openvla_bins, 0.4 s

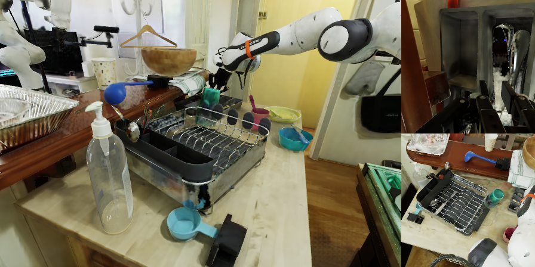R 66 -223 1148, -40 62 68, 69 69 -22, 20. Camera 380, 4 -90 -44

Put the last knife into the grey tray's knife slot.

164 88 76 127 131 129 59
